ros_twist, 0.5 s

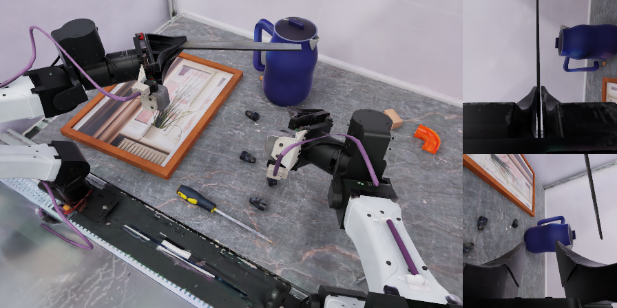R 259 -84 216, 28 95 -16, 45 2 89, 47. L 275 161 300, 73 -68 2, 0 -2 -100, 5. Camera -205 -227 716, 54 31 -78, 50 -87 0

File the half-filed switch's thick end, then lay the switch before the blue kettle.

right_twist: {linear: {x: 0.018, y: 0.055, z: -0.070}, angular: {x: -0.25, y: 0.65, z: -0.17}}
right_gripper: {position: 0.048}
left_twist: {linear: {x: -0.029, y: 0.048, z: 0.033}, angular: {x: 0.02, y: 0.00, z: 0.45}}
left_gripper: {position: 0.000}
